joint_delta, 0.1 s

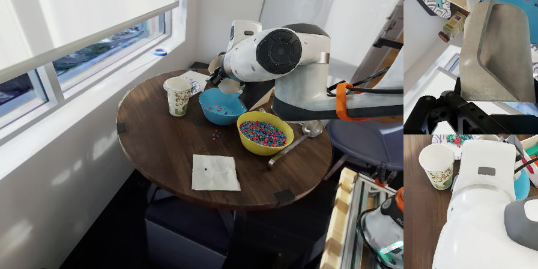R joints -78 -44 82 -137 -32 164 49, 612 1 191, 59 -64 -50, 29 74 -60, 79. Camera 317 584 471, 38 -66 -65, -81 -57 12

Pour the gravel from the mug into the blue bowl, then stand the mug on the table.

R509503490494490488486459
